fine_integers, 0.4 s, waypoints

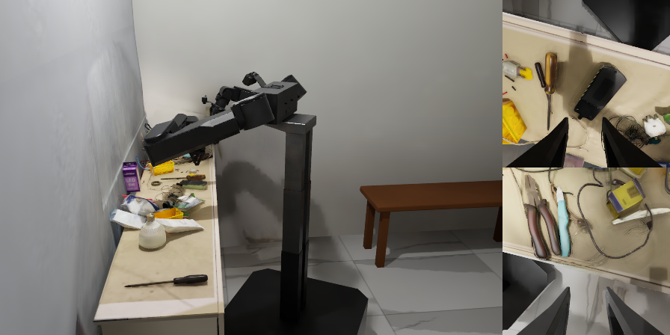R 600 -396 164, 34 30 -89, 67 -74 0, 36. L 432 85 122, 9 -16 -98, -66 73 -18, 36. Base. Camera -531 1742 787, 37 -86 -34, -92 -39 0
59965,-39633,16355,-27126,-10413,-6455,3618,43207,8484,12175,-11149,28914,-2848,3560,0,0,0

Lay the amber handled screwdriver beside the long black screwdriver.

59965,-39632,16353,-27125,-10399,-6465,3583,45934,-1281,8301,-8428,30340,-222,3647,-3,3,-7
